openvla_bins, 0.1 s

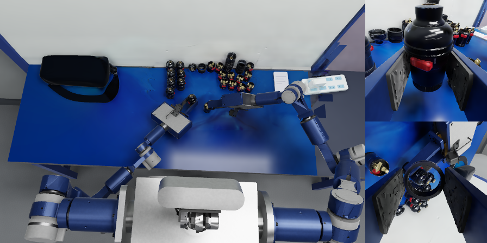R 126 -67 1206, -74 5 67, -67 -3 -74, 39. L 39 -86 1318, 65 -61 45, 76 56 -33, 35. Camera 1297, 1 -30 -95

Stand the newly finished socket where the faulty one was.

128 128 128 128 128 128 0 128 130 124 122 135 123 0
